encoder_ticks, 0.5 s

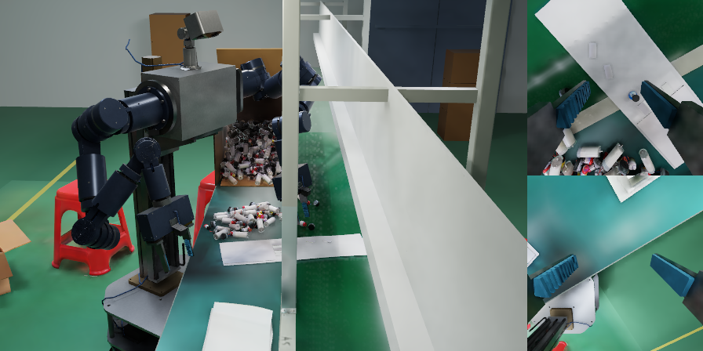R joints 120 -67 61 132 35 -128 -131, 304 -427 106, 28 1 -96, 1 -100 -1, 91. L joints -28 116 -154 63 -114 -69 96, 426 30 93, 29 1 -96, 3 -100 0, 61. Camera 1254 -1414 842, -53 78 -34, 83 56 0
3409,1283,2738,3554,2441,594,553,91,1727,3372,291,2759,748,1263,3145,61

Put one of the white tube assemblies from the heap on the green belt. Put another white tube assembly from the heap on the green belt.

3412,1285,2742,3552,2445,593,550,91,1570,3363,294,3066,569,1457,3238,60
